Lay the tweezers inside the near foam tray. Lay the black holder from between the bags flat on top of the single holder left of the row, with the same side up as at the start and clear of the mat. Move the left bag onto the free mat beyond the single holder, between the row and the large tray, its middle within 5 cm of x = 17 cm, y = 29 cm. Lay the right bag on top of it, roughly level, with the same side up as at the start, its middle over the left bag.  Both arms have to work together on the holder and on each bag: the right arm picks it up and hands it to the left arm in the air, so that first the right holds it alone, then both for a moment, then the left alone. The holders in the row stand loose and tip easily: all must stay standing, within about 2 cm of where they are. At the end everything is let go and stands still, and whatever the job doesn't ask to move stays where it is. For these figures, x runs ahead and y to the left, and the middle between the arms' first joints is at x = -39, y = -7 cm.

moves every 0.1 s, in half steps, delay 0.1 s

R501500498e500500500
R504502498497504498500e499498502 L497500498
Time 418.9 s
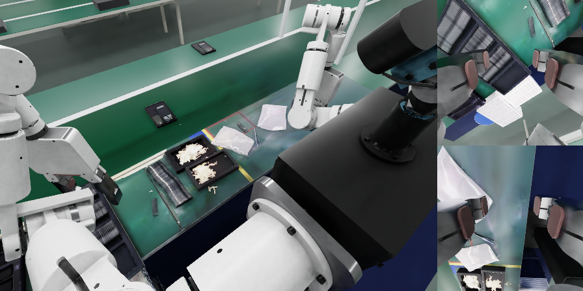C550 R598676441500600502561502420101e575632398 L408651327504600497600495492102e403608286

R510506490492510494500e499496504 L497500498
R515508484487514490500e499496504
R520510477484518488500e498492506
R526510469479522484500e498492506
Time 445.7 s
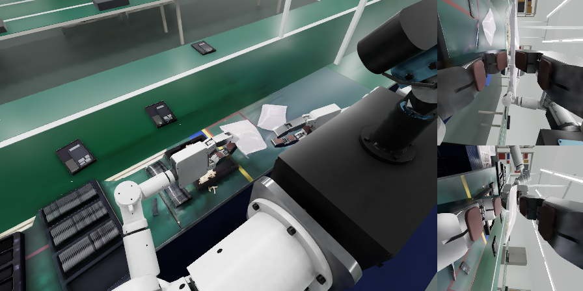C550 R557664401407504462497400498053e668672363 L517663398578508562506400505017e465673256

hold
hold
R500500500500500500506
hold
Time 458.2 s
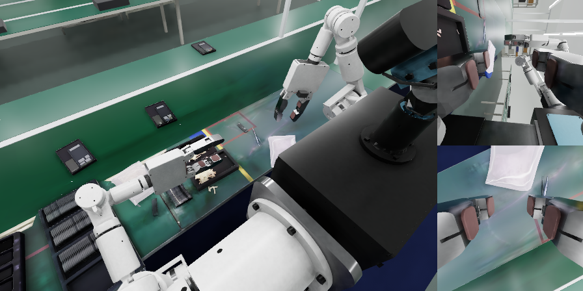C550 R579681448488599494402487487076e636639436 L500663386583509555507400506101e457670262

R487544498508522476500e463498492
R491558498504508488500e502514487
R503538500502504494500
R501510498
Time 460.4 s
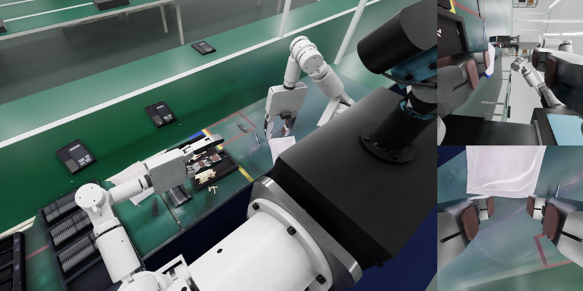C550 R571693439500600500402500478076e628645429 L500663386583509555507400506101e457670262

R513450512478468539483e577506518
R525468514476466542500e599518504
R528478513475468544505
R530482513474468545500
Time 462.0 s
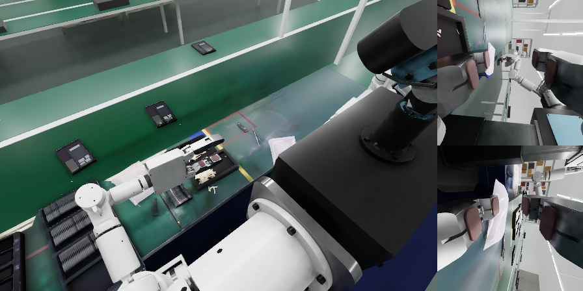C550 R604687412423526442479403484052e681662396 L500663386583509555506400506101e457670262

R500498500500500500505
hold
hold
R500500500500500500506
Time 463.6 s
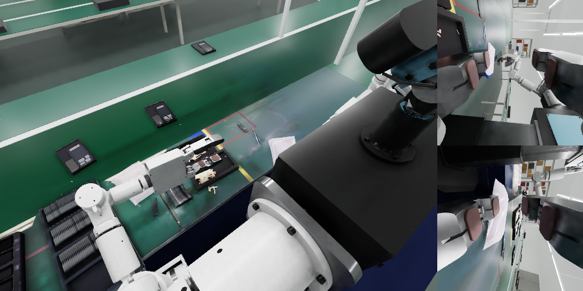C550 R604687412423526442479403484056e681662396 L500663386583509555506400506101e457670262

hold
hold
R505530504498506506500
R510562507496512509500
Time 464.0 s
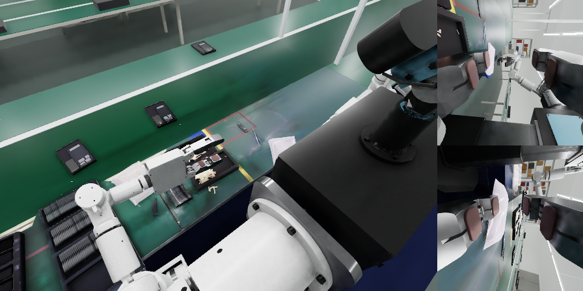C550 R604689413421524443481403484053e681662395 L500663386583509555506400506101e457670262

R495568496491514508500
R481564488491514508500
R461536476496508505500
R445510464
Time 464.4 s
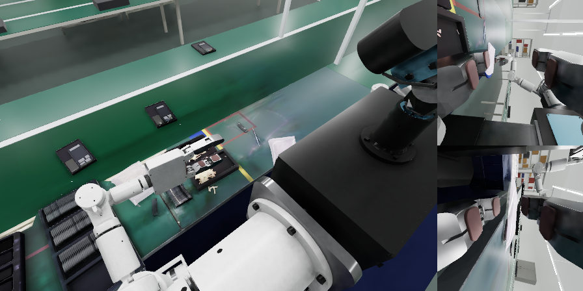C550 R601701411416518449485402490055e679665390 L500663386583509555506400506101e457670262

R442502461
R445500464
R468500479499500502480
R492500494499500502477
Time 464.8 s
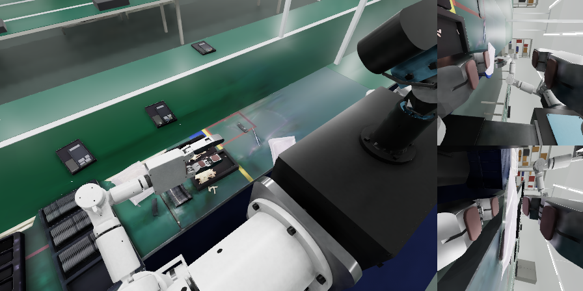C550 R590701405415517450486402490048e675669381 L500663386583509555506400506101e457670262

R500500500500500500481
R500500500500500500486
hold
R498500499
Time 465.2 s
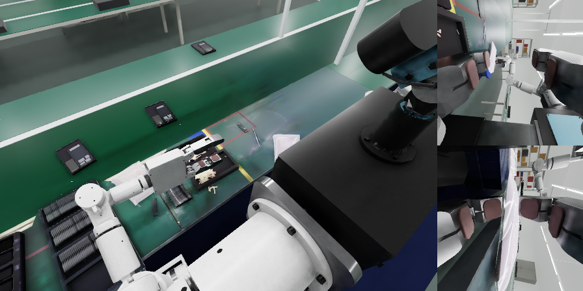C550 R589701404415517450486401491016e674669380 L500663386583509555506400506101e457670262

R500470500499500502505
R500440500496500505500
R490430497497496508500
R479424494497494508505
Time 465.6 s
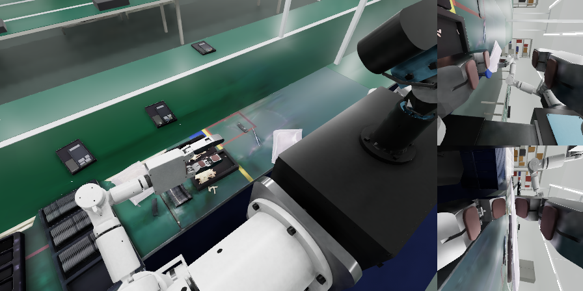C550 R589693404415514449488401493016e673669381 L500663386583509555506400506101e457670262

R447430490497490508500
R419442484498484506500
R401450478498480503500
R392456477498480503500
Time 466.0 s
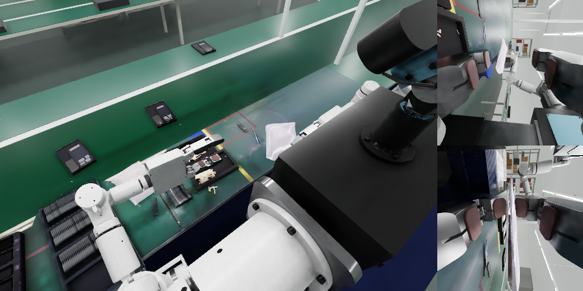C550 R574679401421509440493400495016e663670387 L500663386583509555506400506101e457670262

R391458476498480506500
R391458476498478506500
R390458477498478503500
R391456476498478503500
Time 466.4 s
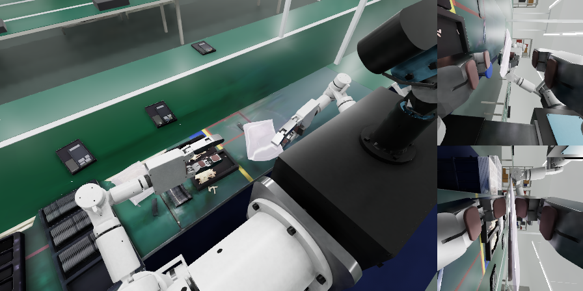C550 R551670396431505428497400496016e645669397 L500663386583509555506400506101e457670262

R414464481499482504500
R434472485500486503500
R466486492499494502500
R490494497
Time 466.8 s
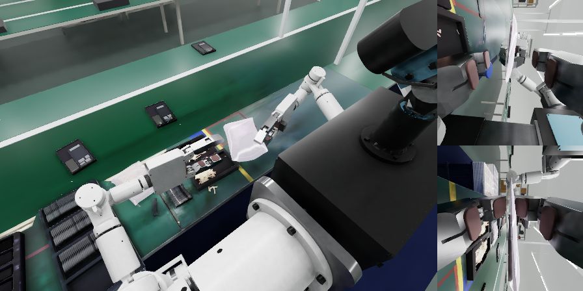C550 R537665393438504422498400497016e632666403 L500663386583509555506400506101e457670262

R500500500
hold
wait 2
L507500518500512500461
L512500534502524501461
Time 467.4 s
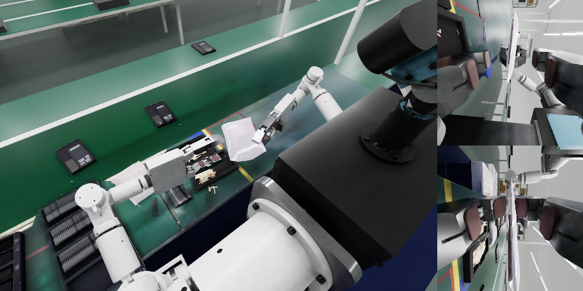C550 R536664393438503421499400497016e631666404 L500663387584509554507400506081e455668264

L519496552502530501500
L526496559500534500500
L538496546498522499494
L546492535500508500500
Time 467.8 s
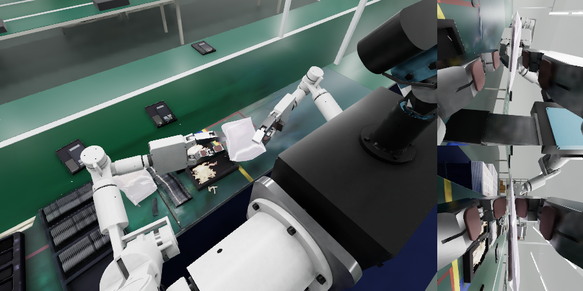C550 R536664393438503421499400497016e631666404 L504663397593509536508400503057e443655286

L553498522
L553498520
L531498508500500500475
L510500500500500500476e486498495
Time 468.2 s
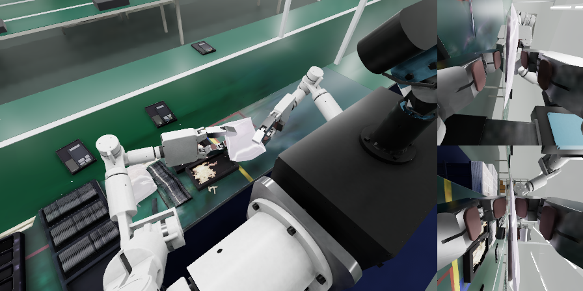C550 R536664393438503421499400497016e631666404 L516662402594508533508400502034e446652292

L500500500500500500484e479494494
L498502499500502500488
hold
hold
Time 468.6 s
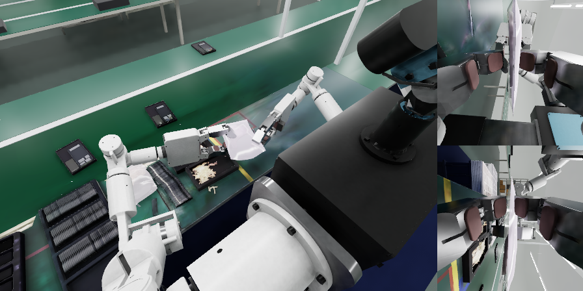C550 R536664393438503421500400497016e631666404 L516663401594508532508400503017e445652291

L502500501
hold
R500500500500500500522 Le486498492
R500500500500500500522 Le484498491
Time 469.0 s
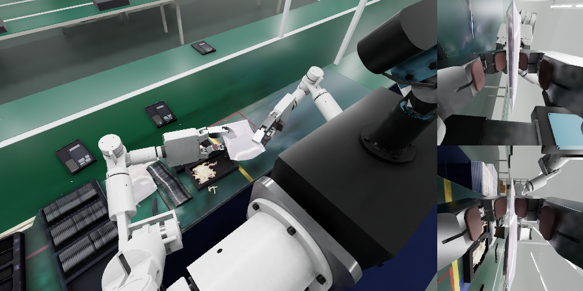C550 R536664393438503421499400497032e631666404 L516662402594508532507400502017e444652291

R500500500500500500521
R500500500500500500516
R514498518500500500505
R530498537
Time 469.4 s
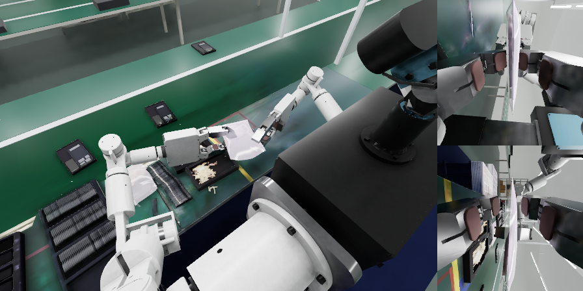C550 R536664393438503421499400498053e632665405 L516663402594508532508400503017e443652291

R541498556
R551498566501500498505
R546496562 Le489500492
R534496551 Le489500492
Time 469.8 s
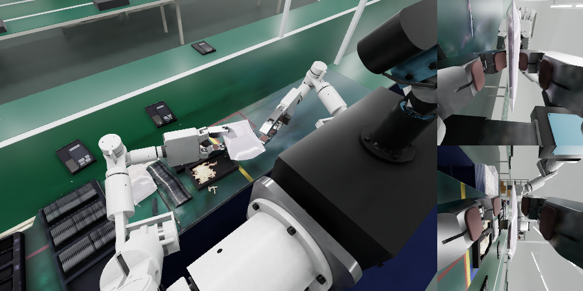C550 R545664404438504421498400497050e635661413 L516663402594508532508400502017e443651291

R518496526
R504498505
hold
R500500500500500500505
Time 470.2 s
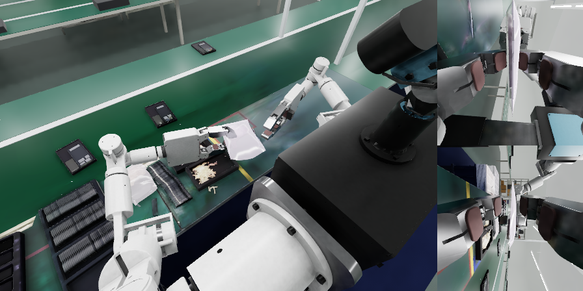C550 R549664410438504422498400497050e637658418 L516663402594508532508400503017e441651290

hold
hold
R500500500500500500505
hold
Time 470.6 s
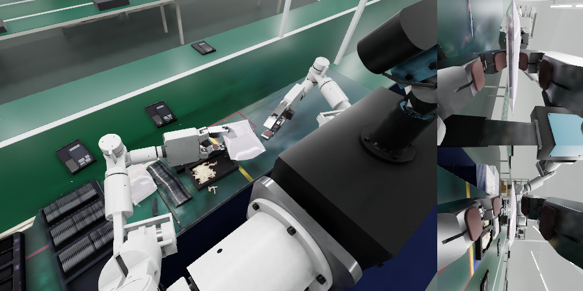C550 R549664410438504421498400497053e637658418 L516663402594508532508400503017e441651290

hold
R500500500500500500505
hold
hold
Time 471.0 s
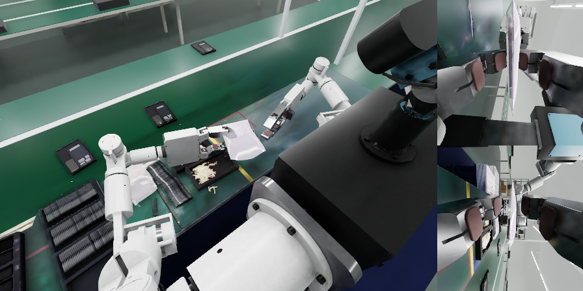C550 R549664410438504421498400497049e637658418 L516663402594508532508400503017e441651290

R500500500500500500506
hold
hold
R500500500500500500506
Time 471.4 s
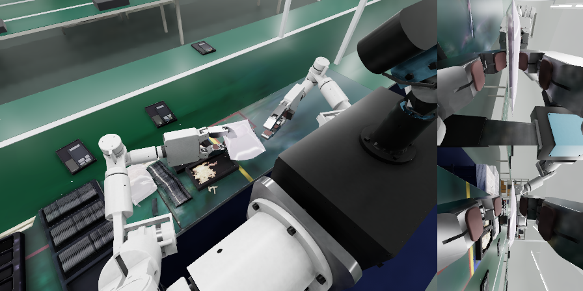C550 R549664410438504421498400497053e637658418 L516663402594508532508400503017e441651290

hold
hold
R500500500500500500505
hold
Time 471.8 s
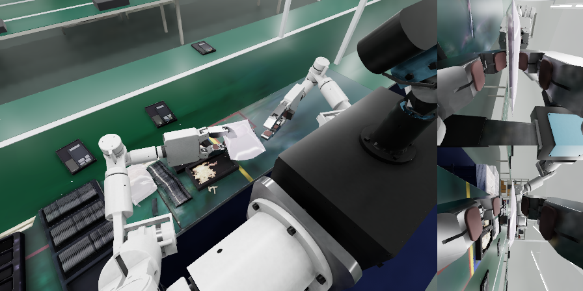C550 R549664410438504421498400497053e637658418 L516663402594508532508400503017e441651290

hold
R500500500500500500505
hold
hold
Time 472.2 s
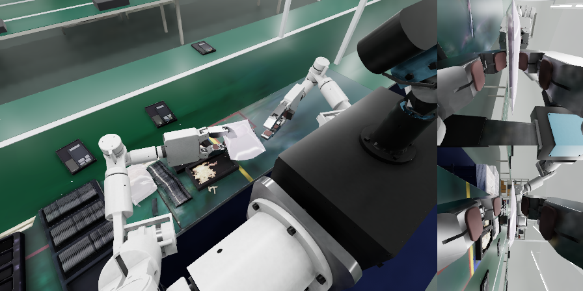C550 R549664410438504421498400497049e637658418 L516663402594508532508400503017e441651290

R500500500500500500505
hold
hold
R500500500500500500506
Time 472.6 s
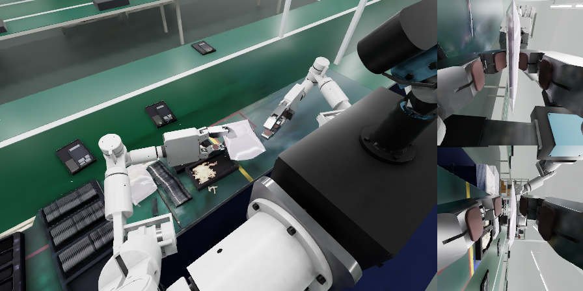C550 R549664410438504422498400497052e637658418 L516663402594508532508400503017e441651290

hold
hold
R500500500500500500506
hold
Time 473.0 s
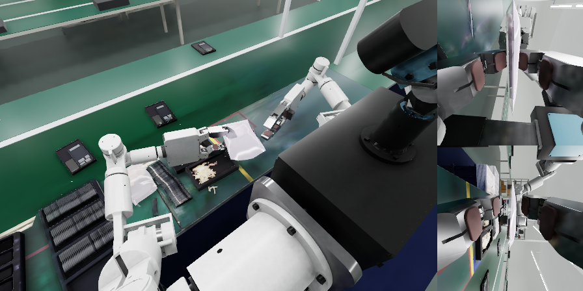C550 R549664410438504422498400497051e637658418 L516663402594508532508400503017e441651290

hold
R500500500500500500507
hold
hold
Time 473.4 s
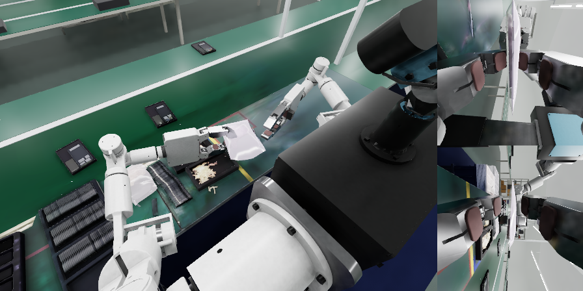C550 R549664410438504422498400497049e637658418 L516663402594508532508400503017e441651290

R500500500500500500507
hold
hold
R500500500500500500506
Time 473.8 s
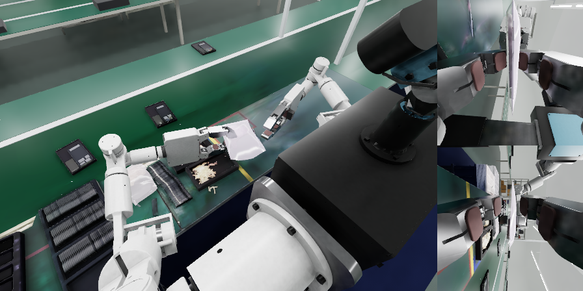C550 R549664410438504422498400497053e637658418 L516663402594508532508400503017e441651290

hold
hold
hold
hold
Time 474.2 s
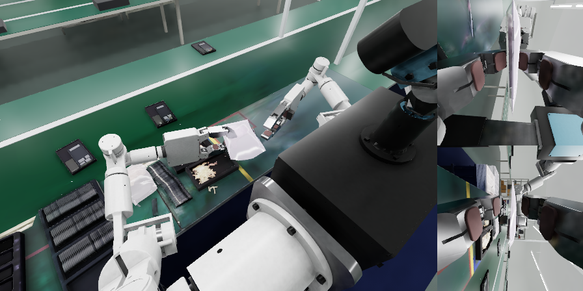C550 R549664410438504422498400497049e637658418 L516663402594508532508400503017e441651290

hold
hold
hold
hold
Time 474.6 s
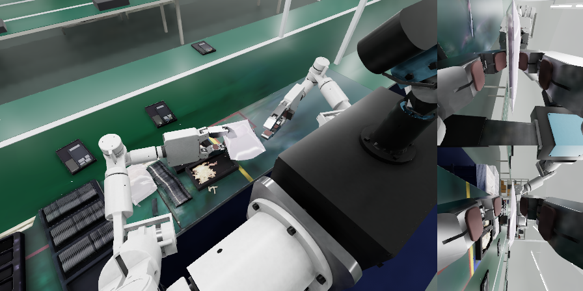C550 R549664410438504422498400497050e637658418 L516663402594508532508400503017e441651290

hold
hold
hold
hold
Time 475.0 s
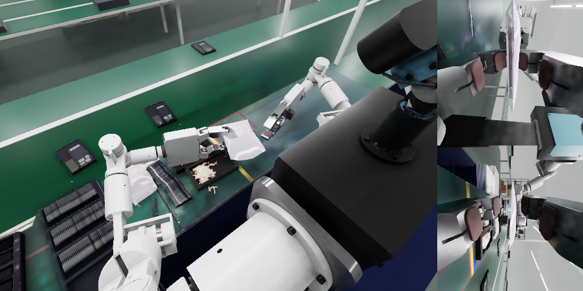C550 R549664410438504422498400497053e637658418 L516663402594508532508400503017e441651290

hold
hold
hold
hold
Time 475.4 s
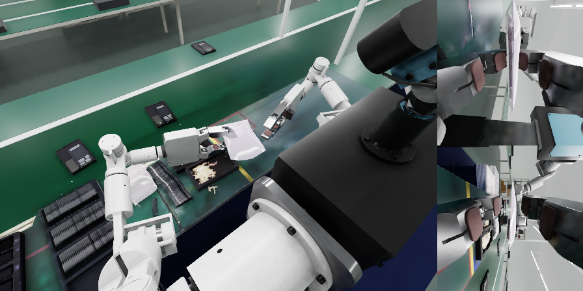C550 R549664410438504422498400497047e637658418 L516663402594508532508400503017e441651290

hold
hold
hold
R500500500500500500505
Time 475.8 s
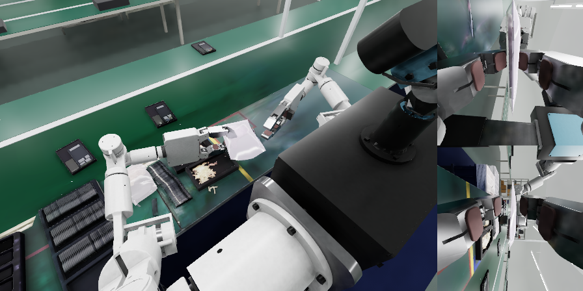C550 R549664410438504422498400497053e637658418 L516663402594508532508400503017e441651290

hold
hold
hold
hold
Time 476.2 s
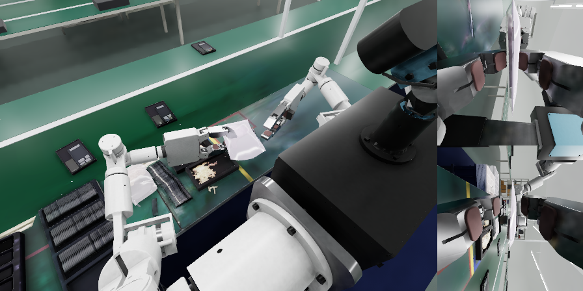C550 R549664410438504422498400497052e637658418 L516663402594508532508400503017e441651290

hold
R500500500500500500505
hold
hold
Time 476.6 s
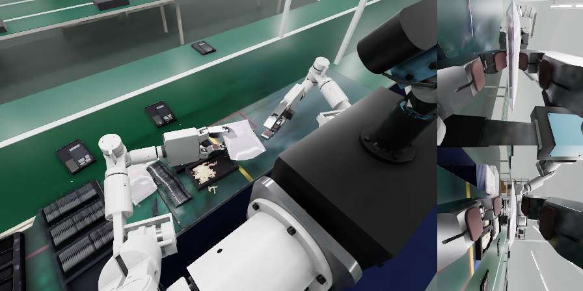C550 R549664410438504422498400497050e637658418 L516663402594508532508400503017e441651290

R500500500500500500505
hold
hold
R500500500500500500505
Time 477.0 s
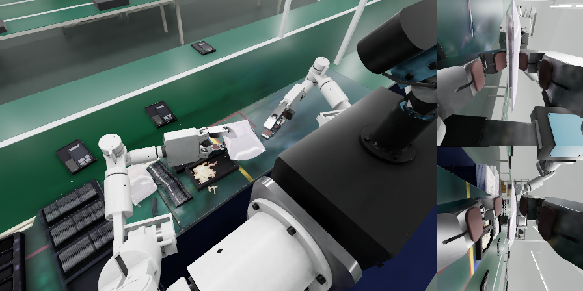C550 R549664410438504422498400497050e637658418 L516663402594508532508400503017e441651290

hold
hold
R500500500500500500506
hold
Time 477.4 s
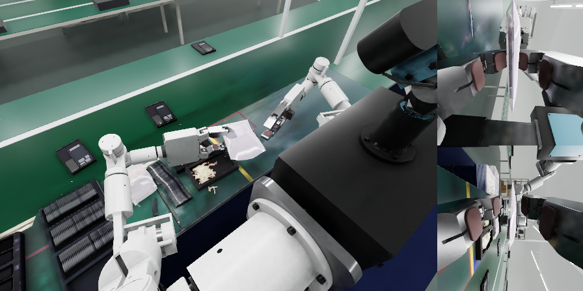C550 R549664410438504422498400497052e637658418 L516663402594508532508400503017e441651290

hold
R500500500500500500506
hold
hold
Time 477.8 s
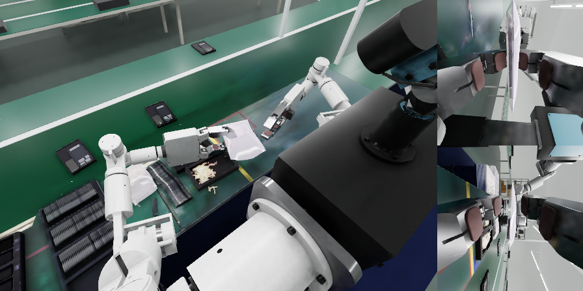C550 R549664410438504422498400497046e637658418 L516663402594508532508400503017e441651290

R500500500500500500508
hold
hold
R500500500500500500505
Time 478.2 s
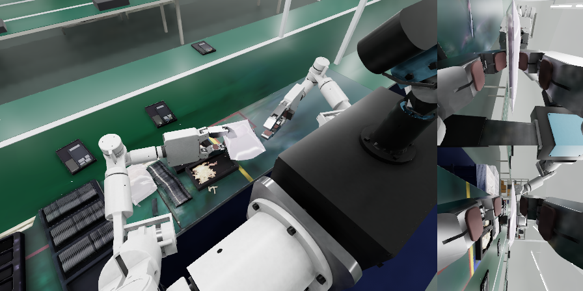C550 R549664410438504422498400497051e637658418 L516663402594508532508400503017e441651290

hold
hold
R500500500500500500506
hold
